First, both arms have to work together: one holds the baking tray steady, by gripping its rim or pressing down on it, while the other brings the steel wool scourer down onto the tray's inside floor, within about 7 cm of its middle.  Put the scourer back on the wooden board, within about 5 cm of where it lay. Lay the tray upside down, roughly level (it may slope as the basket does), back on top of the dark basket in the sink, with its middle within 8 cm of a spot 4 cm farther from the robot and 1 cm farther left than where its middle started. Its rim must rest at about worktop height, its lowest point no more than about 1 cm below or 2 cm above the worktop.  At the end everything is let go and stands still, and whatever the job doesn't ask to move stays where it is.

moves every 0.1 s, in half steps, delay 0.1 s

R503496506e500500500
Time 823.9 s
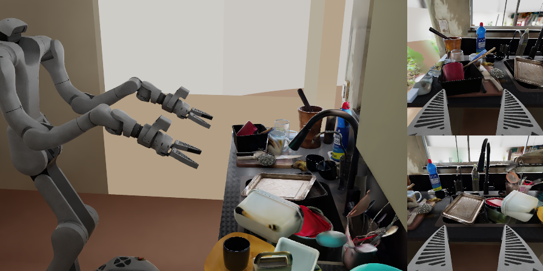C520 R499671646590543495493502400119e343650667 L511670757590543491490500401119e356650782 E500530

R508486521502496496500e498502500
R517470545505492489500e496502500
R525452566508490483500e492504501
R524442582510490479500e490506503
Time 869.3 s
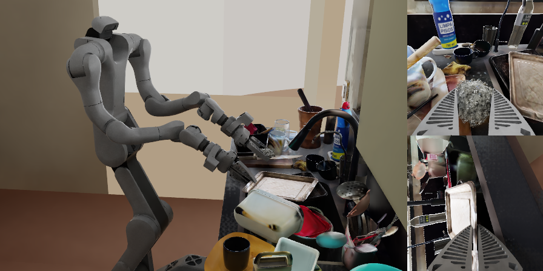C520 R556706668579547460461588527010e406656696 L575694713578559481476500403073e450653787 E500530

L506518523502494499500
L510516516
L511514513
L511510513
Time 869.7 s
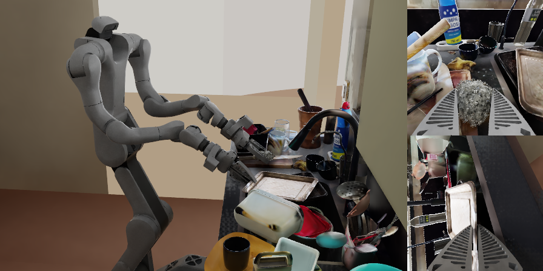C520 R556706668579547460461588527010e406656696 L575699717579559484480499402073e448654788 E500530

L510508511
L510510511
L510510511
L508506512
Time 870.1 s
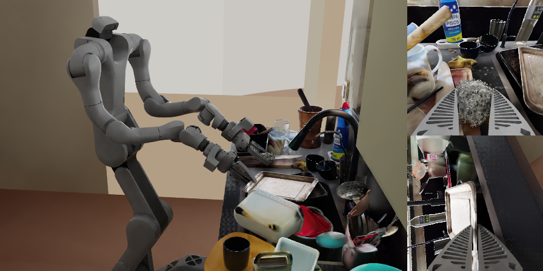C520 R556706668579547460461588527010e406656696 L576701718579559484480499402073e449654789 E500530

L505502509
L503502509
L503502508
L503502508
L503500508
L503500508
L502502506
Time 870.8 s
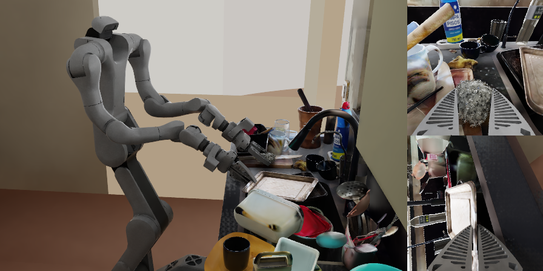C520 R556706668579547460461588527010e406656696 L577702718579559484480499402073e449654789 E500530

L502500506
L501500504
hold
hold
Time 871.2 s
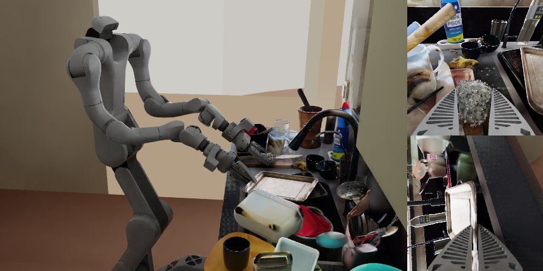C520 R556706668579547460461588527010e406656696 L577702719580558484481500402073e449654789 E500530

hold
R500486500496500493490 L501498502500500500514
R500472500492500488491 L501494502500500500511
R498468501488498485491 L500494500500500500520
R499466504488498485492 L501492496500500500515
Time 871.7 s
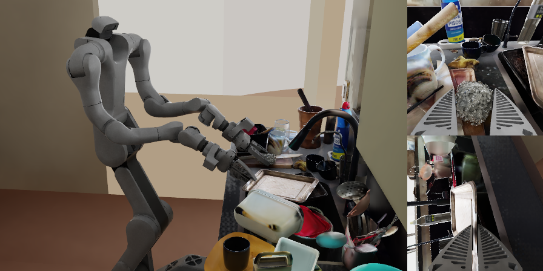C520 R556703667581541458467591524008e404656697 L577702720579559485481500402086e448654790 E500530

R492470507489498487493 L478474499500500500508
R486472509491498486494 L458454500
R487474506492498488494 L453458497
R472464510490496489494 L442454497
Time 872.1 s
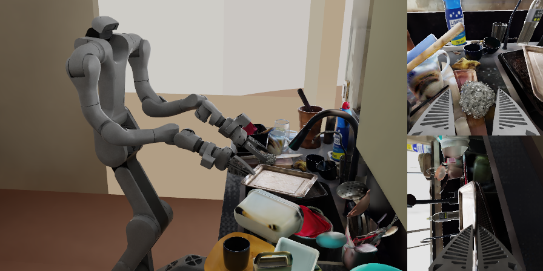C520 R554697668585530456475595517006e399657697 L573697722580559486482502402096e445656790 E500530

R456448513487494487494 L430442499496502499500
R439444513487494486494 L422436501494506494500
R431444513487494486494 L422438506495510491500
R455468511493496492494 L427448510497510491506
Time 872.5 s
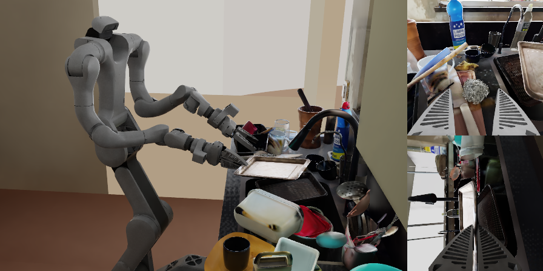C520 R547688670588520457483598510006e390659695 L561686723581556484481500402096e436658791 E500530

R485492505 L439456508497508492506
R499496503 L451466504498506494500
R499494503 L470480498499504496500
R499494503 L474482498499504496500
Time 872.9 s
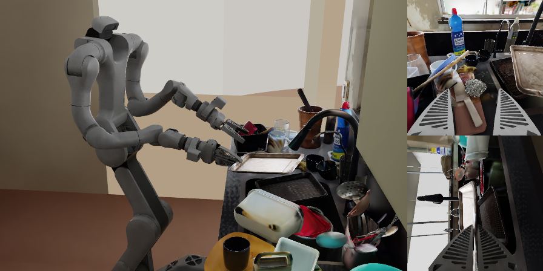C520 R541684671589516458486599507006e384660693 L550677726583551480476501403101e427660799 E500530

R501496504 L475476500497504497500
R501496504 L477476500497504497500
L478482497497504497500
L481486494
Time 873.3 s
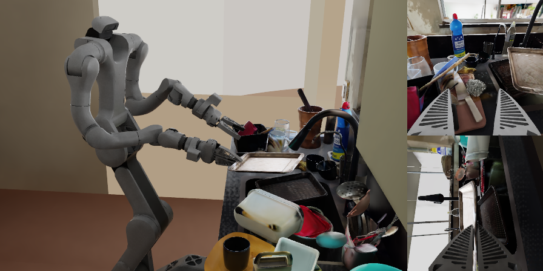C520 R541684671590515458486599506006e384660693 L545673728584549479475501403101e423659802 E500530

L484486491497504499500
L487486492497504497500
L487488492
L487486492
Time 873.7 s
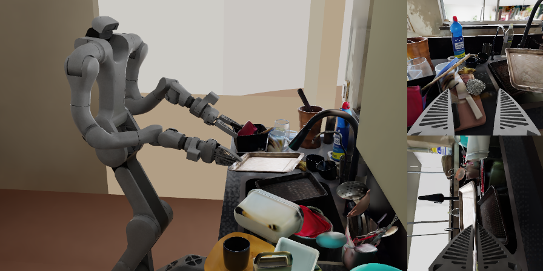C520 R541684671590515458486599506006e384660693 L543672729585548478474501403101e421659805 E500530

L489484491497504499500
L490492491
L494496489
L496496489
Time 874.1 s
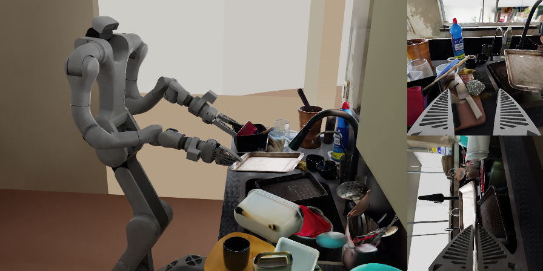C520 R541684671590515458486599506006e384660693 L541670729585547477473501404101e420659806 E500530

L496494489
L496494489
L497496492
L498498494
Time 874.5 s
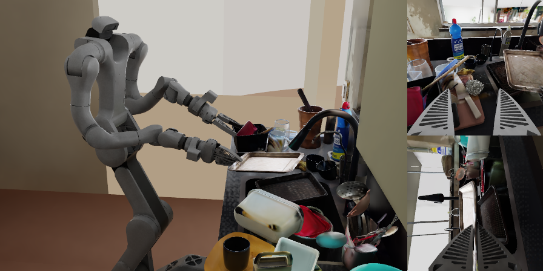C520 R541684671590515458486599506006e384660693 L541670728585547476472500404101e420659806 E500530

L499498496
hold
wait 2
R484486501503488508494
R466470505505478513494
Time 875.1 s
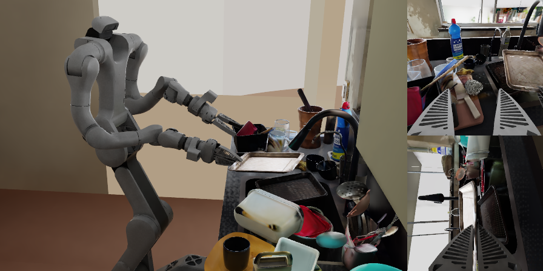C520 R541683671590516460485599507006e382660691 L541669728585547475472500404101e420659806 E500530

R456464507503474514494
R454468503503472516494
R456466500503472516494
R455464505501472516494
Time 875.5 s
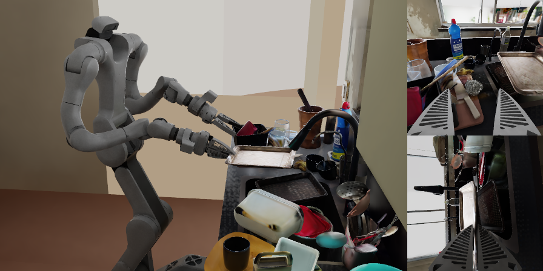C520 R533676673594527478474596507006e372659674 L541669728585547475472500404101e420659806 E500530

R472482503466484518494
R489494499455496509494
R503498497438500511494
R503496490410500516494
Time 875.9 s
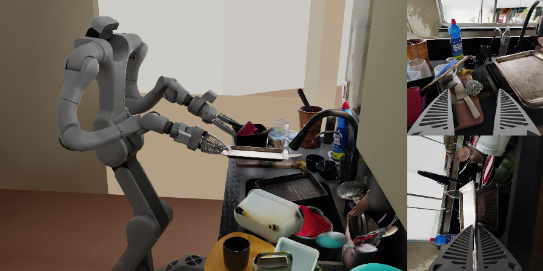C520 R528673674593532479464592482006e370656663 L541669728585547475472500404101e420659806 E500530

R506498494396500519494
R508496491396500517494
R506500494398502518494e501518570
R501508497399502520494e486516583
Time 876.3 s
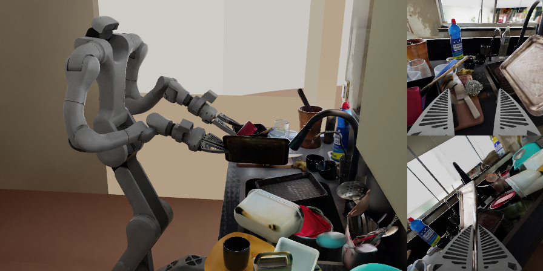C520 R529670673590517459457551426006e377657666 L541669728585547475472500404101e420659806 E500530

R494526502403504525494
R494522500402504523494
R496512495400502522494
R500510494401500525494
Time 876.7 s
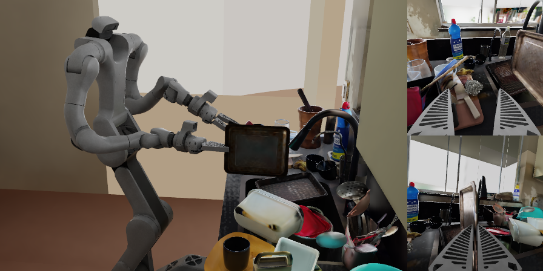C520 R528671674589495454454481413006e376659676 L541669728585547475472500404101e420659806 E500530

R501504489400500530494e497496478
R501498485399498532494e490494465
R496506482400496534494
R497502486400490534494
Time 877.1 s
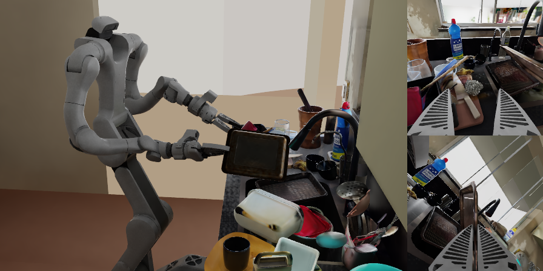C520 R529672674592485463465425443006e376659672 L541669728585547475472500404101e420659806 E500530

R504488480400488530494e512462392
R543482464443502518494e545484451
R583484453483514506494
R601480468498516501494
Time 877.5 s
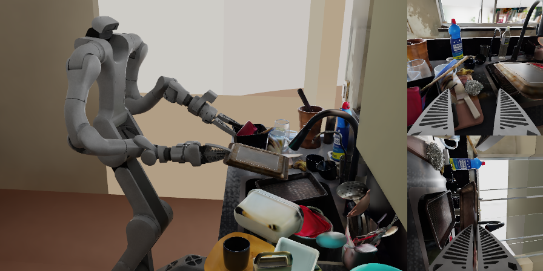C520 R533674672597489477488401497006e381654657 L541669728585547475472500404101e420659806 E500530

R600484472501516502494
R600484472503518501494
R599486468503518501494
R591508471502510499494
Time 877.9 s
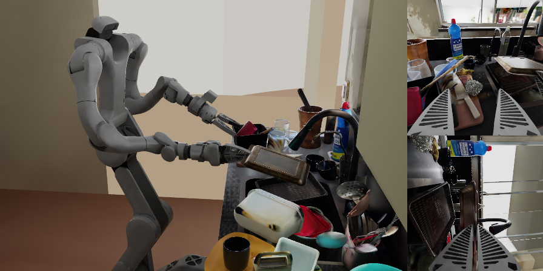C520 R552675667594492467491400498006e398656666 L541669728585547475472500404101e420659806 E500530

R586526473
R551514483
R519492494
R504486494
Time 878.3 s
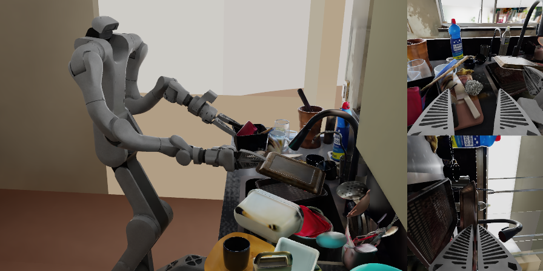C520 R565680664593493464492400498006e410654675 L541669728585547475472500404101e420659806 E500530

R501488491
R501488491
R501488491
R502492493
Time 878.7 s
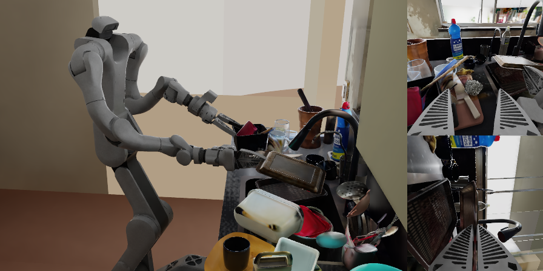C520 R565679664593492464491400498006e410654675 L541669728585547475472500404101e420659806 E500530

R501494496
R501498497
hold
hold
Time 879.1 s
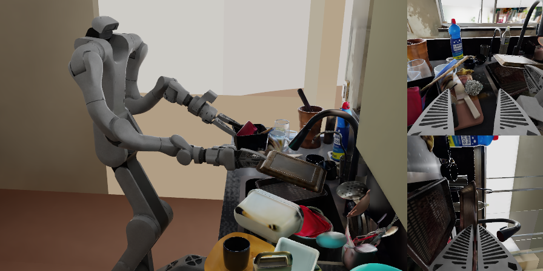C520 R565678663593492464490400498006e410654675 L541669728585547475472500404101e420659806 E500530

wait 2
R501512502501500502494
R501524504501500504494
R501530504502498506494
R502530506
R501544504505498515514
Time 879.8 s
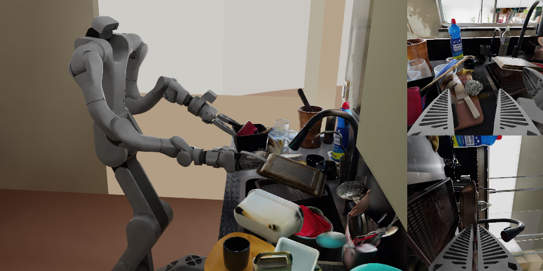C520 R565682663593494464492400497006e411654676 L541669728585547475472500404101e420659806 E500530

R499554504510500524506
R497558503514500533510
R497552503512498536505
R499524498507500521500
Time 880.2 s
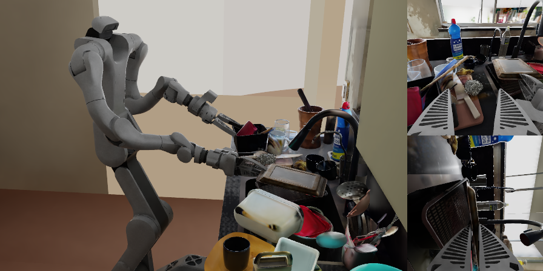C520 R565693664592514465511401489016e411653672 L541669728585547475472500404101e420659806 E500530

R499522496506500517508
R497536503508500525508
R498530501506500523500
R500514500502500512500
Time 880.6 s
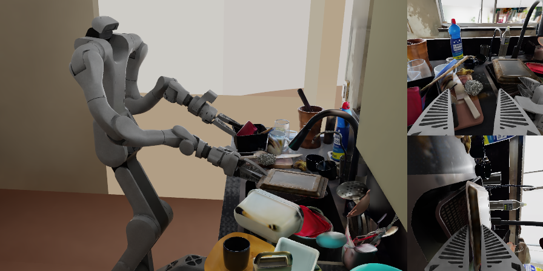C520 R565699664589529466525404484024e414652667 L541669728585547475472500404101e420659806 E500530

R498514501504498511507
R495524504505498513507
R496518501504500511500
R496520501505500513500
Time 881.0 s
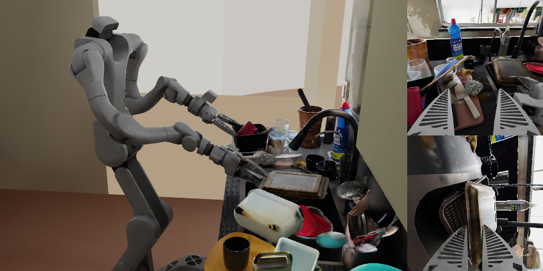C520 R566702664586538467534408481030e417649665 L541669728585547475472500404101e420659806 E500530

R497518503505500513500
R496516501502500512500
R497516503501500510500
R497510503
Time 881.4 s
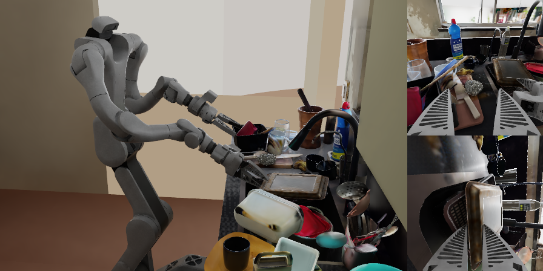C520 R566704664583546468541411478031e419648664 L541669728585547475472500404101e420659806 E500530

R494508502
R494510502
R495510504
R493510504
R495510504
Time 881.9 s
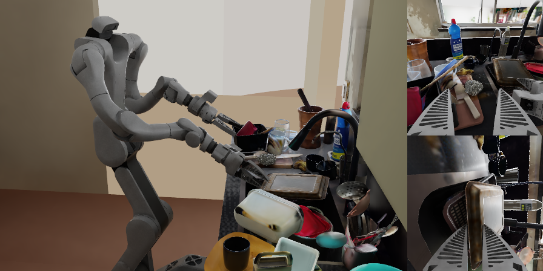C520 R566704663582547468541412478031e420647663 L541669728585547475472500404101e420659806 E500530

R496506501
R496504501
hold
hold
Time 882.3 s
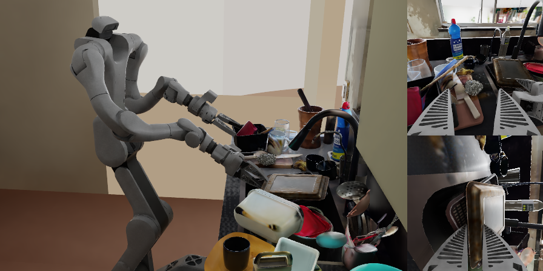C520 R565705664582547468542412478031e420647663 L541669728585547475472500404101e420659806 E500530

hold
R491500503
R481500506501498497500
R475502508
R475504507
R473498507
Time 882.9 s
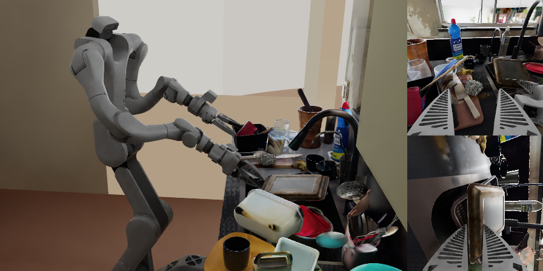C520 R562705665583547469542412478031e417648661 L541669728585547475472500404101e420659806 E500530

R469496508
R458486514500496500500
R449474517
R440456516499490496509e446500453
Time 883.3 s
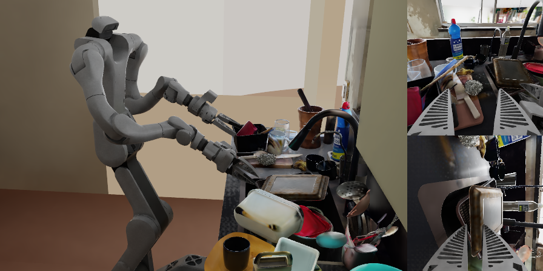C520 R557703668583546470541412478031e414649659 L541669728585547475472500404101e420659806 E500530

R435444520497484492509e432494439
R453476510499490498505
R480498498
R497504497
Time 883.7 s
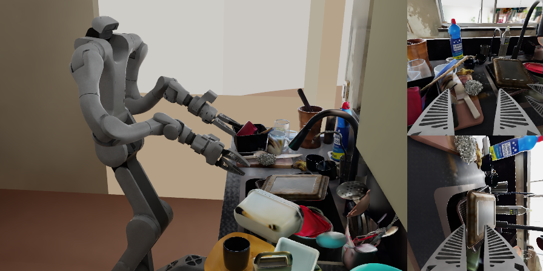C520 R546693671587543476540410482039e405647649 L541669728585547475472500404101e420659806 E500530

hold
hold
hold
hold
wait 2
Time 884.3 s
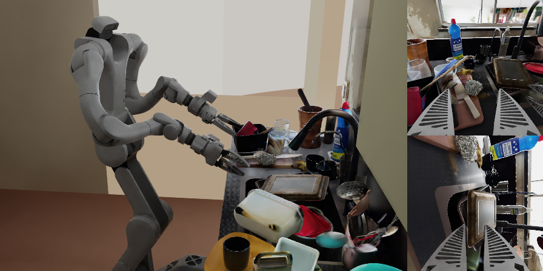C520 R546694671587544476540410482039e404647649 L541669728585547475472500404101e420659806 E500530

hold
hold
hold
hold
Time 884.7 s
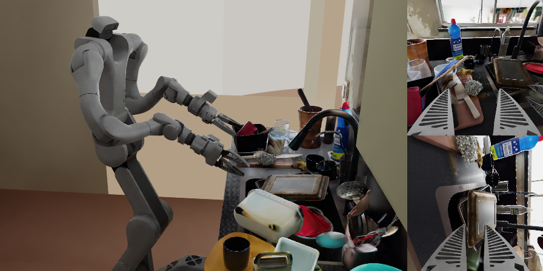C520 R546694671587544476541410482039e404647649 L541669728585547475472500404101e420659806 E500530

hold
hold
hold
hold
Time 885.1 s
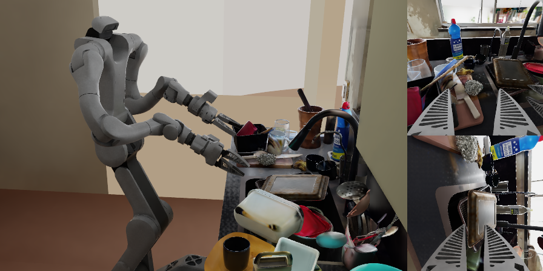C520 R546694671587544476541410482039e404647649 L541669728585547475472500404101e420659806 E500530

hold
hold
hold
hold
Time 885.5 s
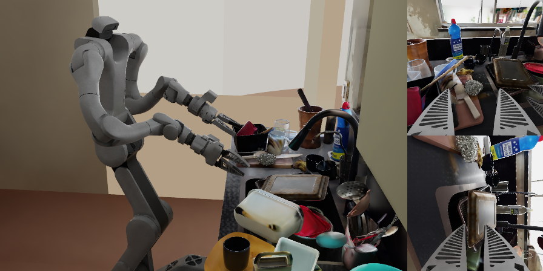C520 R546694671587544476541410482039e404647649 L541669728585547475472500404101e420659806 E500530

done
